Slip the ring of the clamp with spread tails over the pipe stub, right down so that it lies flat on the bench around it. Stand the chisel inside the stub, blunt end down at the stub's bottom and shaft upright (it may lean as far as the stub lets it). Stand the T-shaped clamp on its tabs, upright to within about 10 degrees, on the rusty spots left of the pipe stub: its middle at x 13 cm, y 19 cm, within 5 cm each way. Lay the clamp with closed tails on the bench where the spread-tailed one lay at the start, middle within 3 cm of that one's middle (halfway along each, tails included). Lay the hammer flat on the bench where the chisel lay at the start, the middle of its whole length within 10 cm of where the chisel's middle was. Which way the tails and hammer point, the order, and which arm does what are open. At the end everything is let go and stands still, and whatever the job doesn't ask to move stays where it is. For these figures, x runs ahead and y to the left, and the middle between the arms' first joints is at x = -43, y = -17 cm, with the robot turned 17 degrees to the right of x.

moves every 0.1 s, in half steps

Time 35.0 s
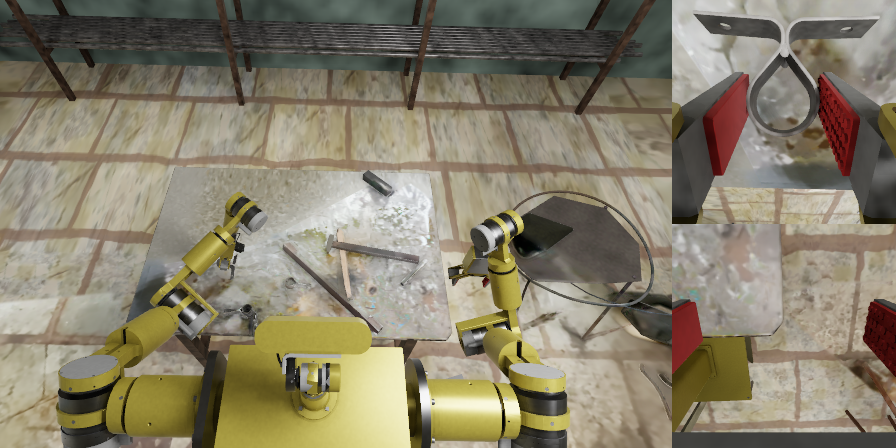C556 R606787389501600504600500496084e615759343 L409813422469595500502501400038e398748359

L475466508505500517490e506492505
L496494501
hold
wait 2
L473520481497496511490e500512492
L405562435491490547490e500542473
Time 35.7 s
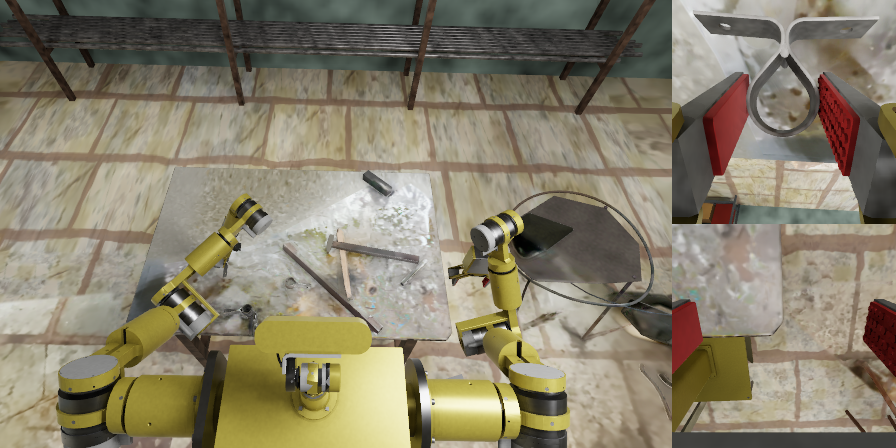C556 R606787389501600504600500496084e615759343 L402813419456590500504502400038e399749358

L342588387487490581490e502570451
L332568374492498597490e503582434
L370530397499508586490e503572434
L426508435500510556490e502548451
L475504472500506521490e502520479
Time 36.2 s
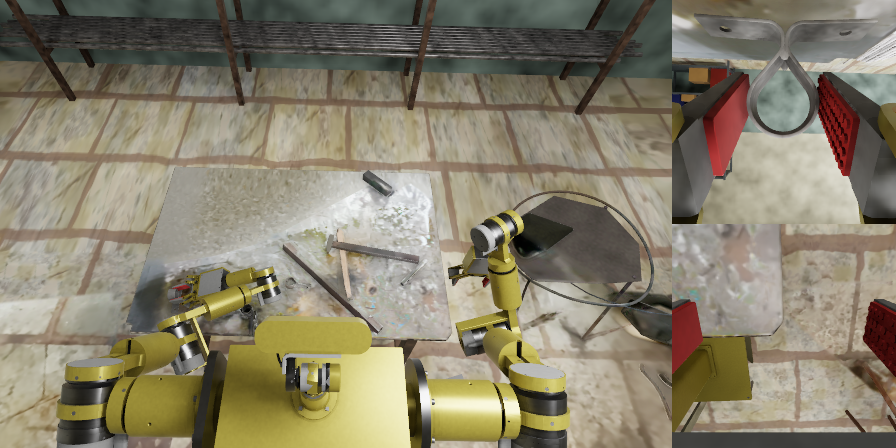C556 R606787389501600504600500496084e615759343 L370824395410544498503502400038e399764345

L496500495
hold
hold
hold
L498510501
L498520501
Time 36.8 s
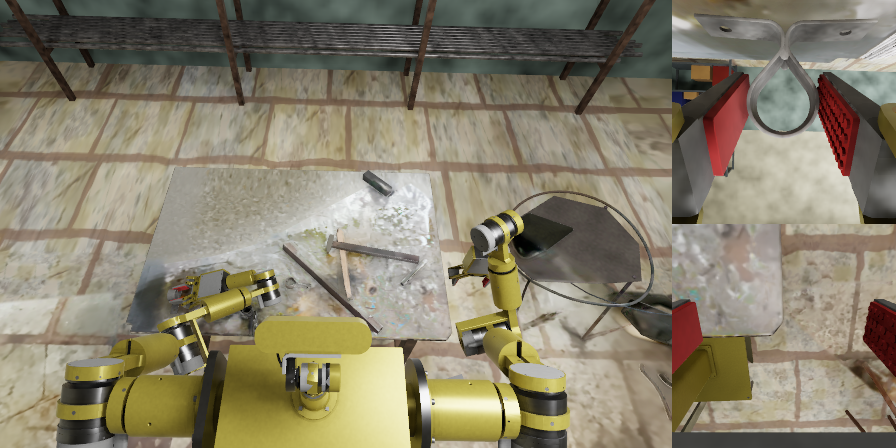C556 R606787389501600504600500496084e615759343 L369826395410543499502502400038e400765345

L500524500
L502524499e528506489
L502522499e528508487
L503522495
L501514498
